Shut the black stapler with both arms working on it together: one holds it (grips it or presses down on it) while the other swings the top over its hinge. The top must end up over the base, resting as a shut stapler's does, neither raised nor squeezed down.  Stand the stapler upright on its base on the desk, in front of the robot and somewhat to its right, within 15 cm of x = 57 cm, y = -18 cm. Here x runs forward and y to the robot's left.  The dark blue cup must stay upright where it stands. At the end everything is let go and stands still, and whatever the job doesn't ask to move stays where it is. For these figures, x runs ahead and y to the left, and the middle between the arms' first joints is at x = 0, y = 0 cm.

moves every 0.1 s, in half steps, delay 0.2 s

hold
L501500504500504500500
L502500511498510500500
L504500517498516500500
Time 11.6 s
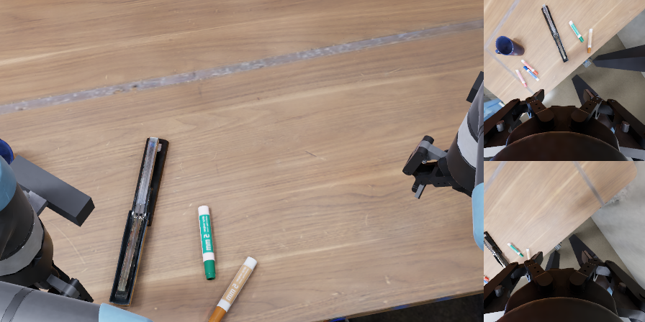C563 R567713341500600497587499450085 L445712316498600499585501448085

L506500526496522501500
L509500533496530501500
L511500542494536501500
L513502550494544501500
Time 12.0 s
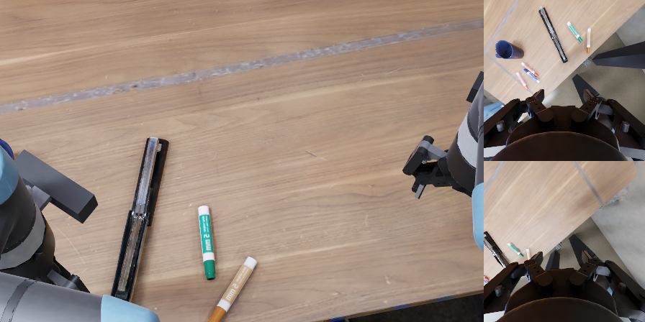C563 R567713341500600497587499450085 L446712318498600499582500442085

L515502557492550498500
L518506564490556498500
L521508570490562498500
L521512577488566497500
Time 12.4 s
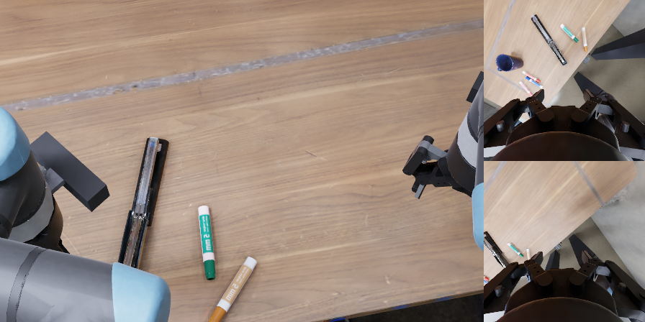C563 R567713341500600497587499450085 L447712324498600496570499428085

L522516583488570497500
L522520589487574495500
L523526594487578495500
L526532599487582493500
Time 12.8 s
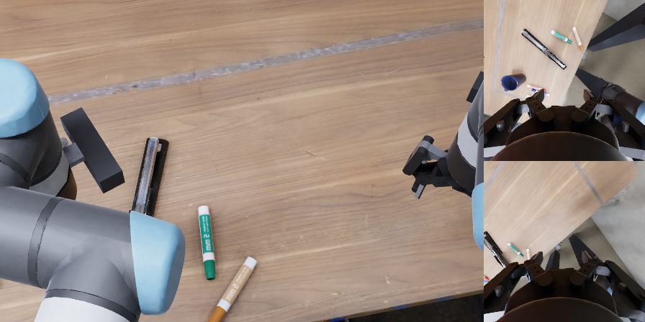C563 R567713341500600497587499450085 L450713333497600492547494412085

L526538600486584491500
L527544605486586491500
L526550607484588488500
L526556607484590488500
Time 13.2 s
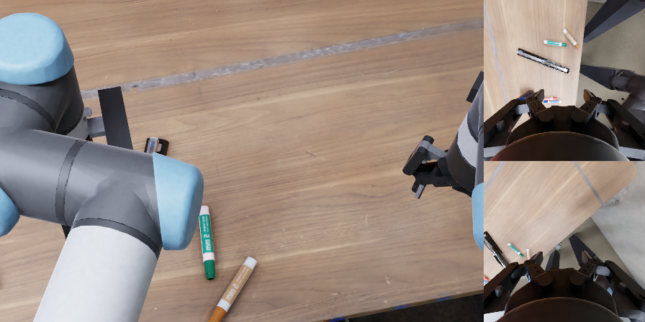C563 R567713341500600497587499450085 L453716345497599488515488402085

L526564607485590486500
L526570607483590486500
L526576607483590484500
L527582605484590482500
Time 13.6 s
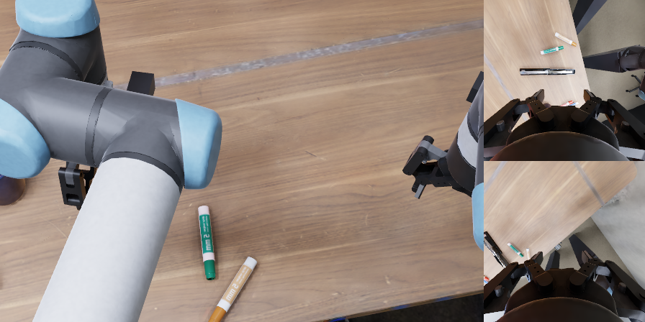C563 R567713341500600497587499450085 L456723358496598483477482404085

L525588602484590482500
L524594598484590480500
L523598596484588480500
L522600591484586480500
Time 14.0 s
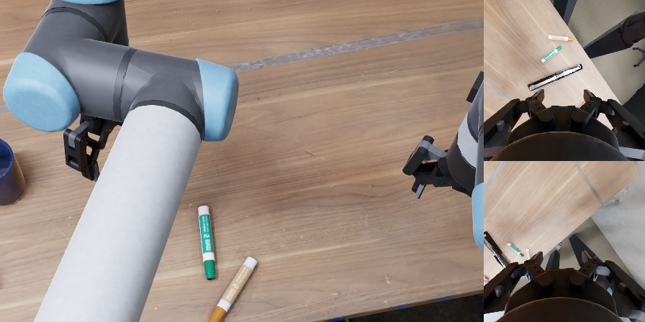C563 R567713341500600497587499450085 L460734372496597477438479424085

L521602585485582478500
L518604580485580478500
L518604574485576478500
L517604570485574478500
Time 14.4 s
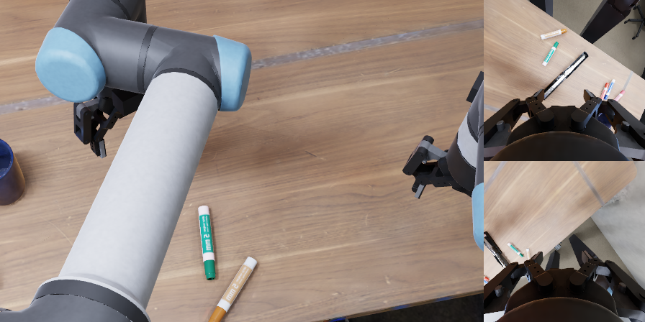C563 R567713341500600497587499450085 L462744381496596473417481448085

L514602563485570478500
L514600557486566480500
L511596550486560480500
L510590545488554481500
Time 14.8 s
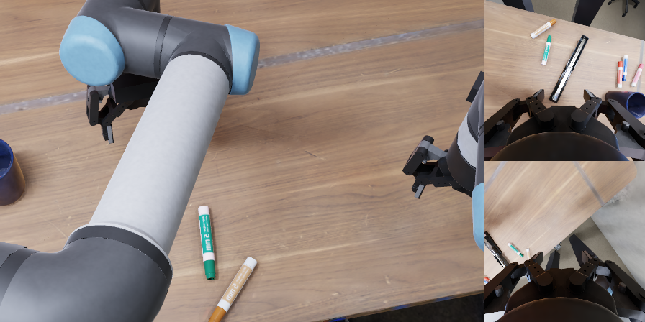C563 R567713341500600497587499450085 L464757390495595468403488479085

L509584539490550483500
L508576535490544483500
L506566528491538486500
L505556522493532488500
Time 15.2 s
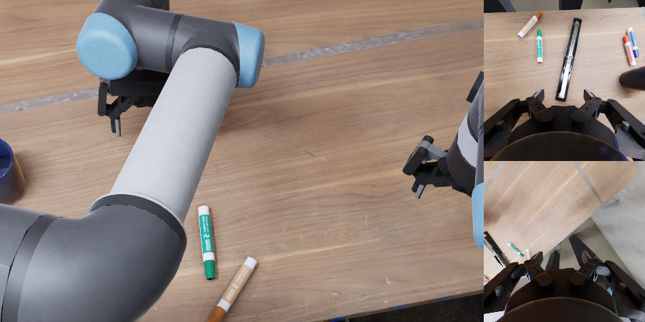C563 R567713341500600497587499450085 L466766395495594465400494499085

L502546517494524490500
L502534511495518495500
L501524506497510497500
L500516502499506498500
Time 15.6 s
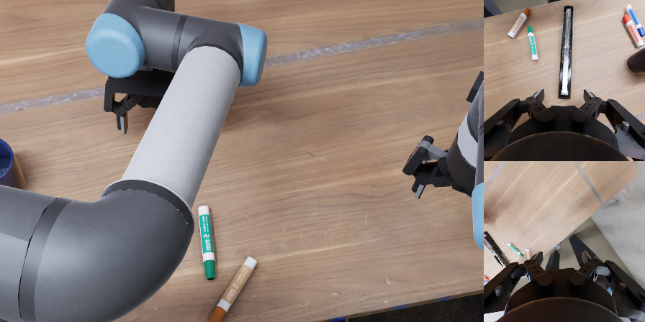C563 R567713341500600497587499450085 L466771398495593464401499512085

L500510500
L498508500
L499506498
L499506498
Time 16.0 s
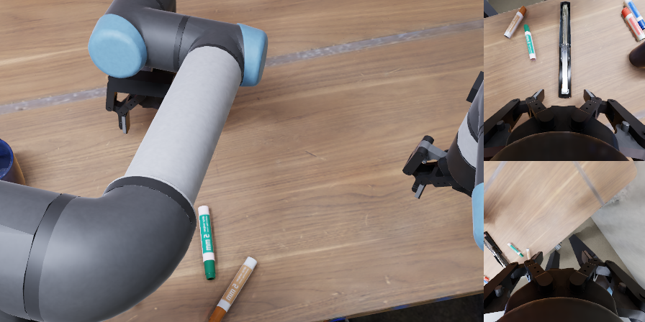C563 R567713341500600497587499450085 L466773398495593464401500514085

L499506498
L499504498
L499502498
hold
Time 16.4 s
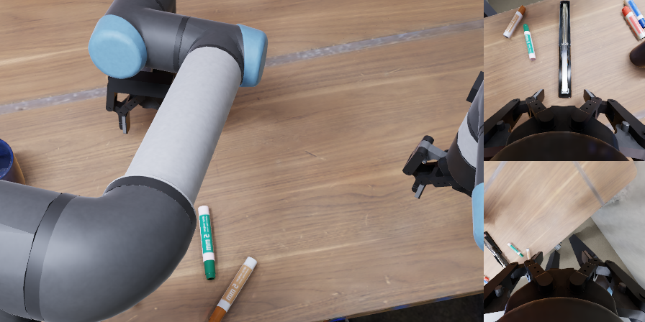C563 R567713341500600497587499450085 L466773398495593463401500515085

hold
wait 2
L500506500508500500469
L499514498517500498469
L499518498523500497469
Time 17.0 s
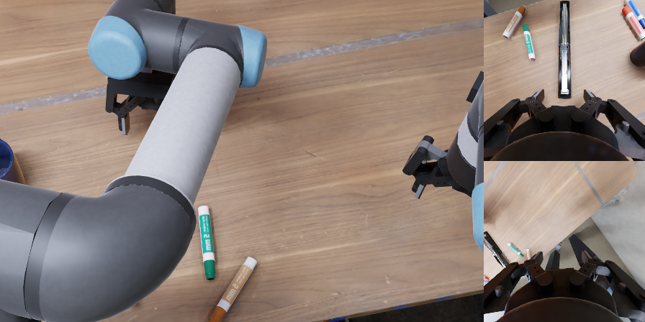C563 R567713341500600497587499450085 L466774398495593463401500514085

L498518500525500498490
L500516500526500496479
L500514500525500498494
L502510500525500498500
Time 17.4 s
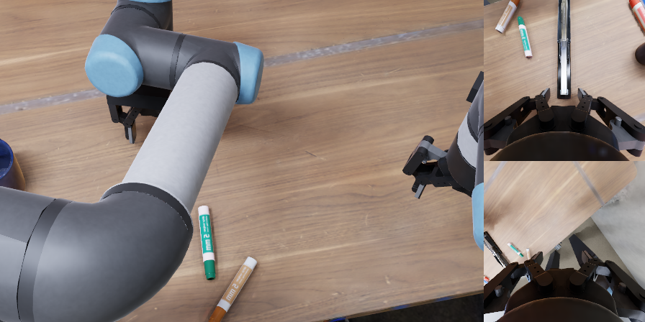C563 R567713341500600497587499450085 L466777398496596471401500514054

L502508500523500497500
L501508502521500497500
L501506502519500498500
L501504502517500498500
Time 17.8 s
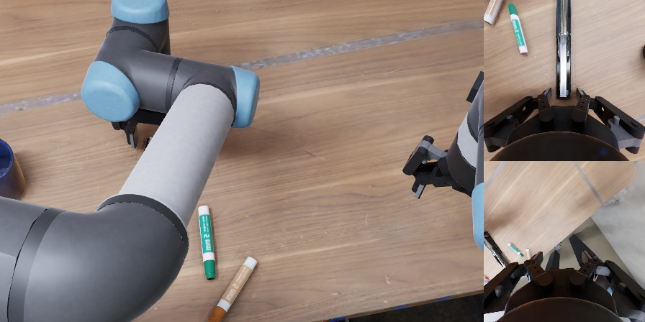C563 R567713341500600497587499450085 L465779397497598480401500514054

L501502502515500497500
L501502502515500499500
L503500503513502499500
L503500503513502499500
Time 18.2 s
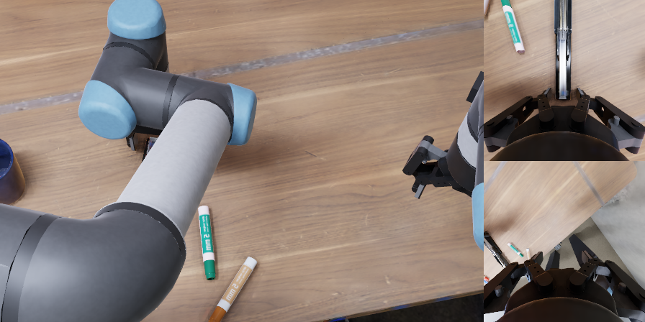C563 R567713341500600497587499450085 L465781397498599486401500514054

L503500503513502499500
L503500503513500499500
L501500502513500499500
L501500502511500498500
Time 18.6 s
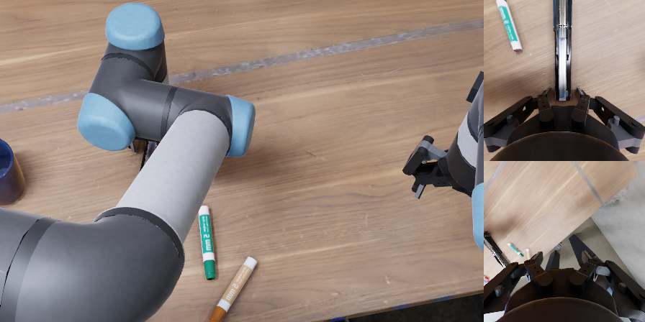C563 R567713341500600497587499450085 L465782397499600491401500514054

L501500502511500498500
L503500503511500498500
L503500503511500498500
L503498503513500499500
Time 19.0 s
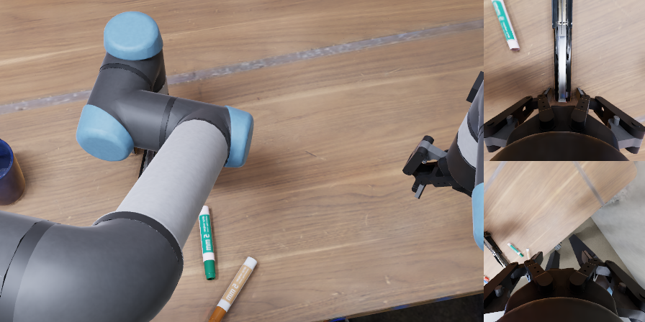C563 R567713341500600497587499450085 L465783397499600495401500514054

L503498503511500498500
L503496503508500500500
L503494503
L503492503
